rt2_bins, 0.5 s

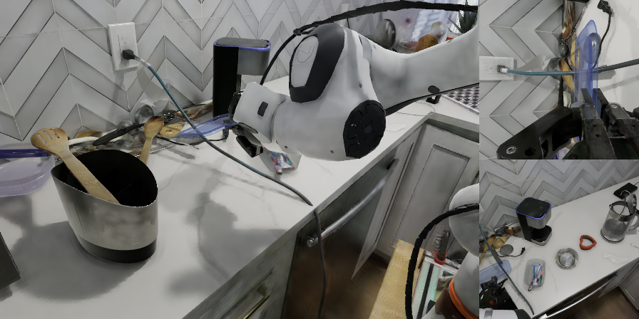R 519 21 168, 85 -38 -37, -39 3 -92, 8. Camera 158 514 455, 48 -71 -52, -81 -58 5

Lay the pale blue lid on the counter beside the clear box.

0 119 160 94 133 141 148 255
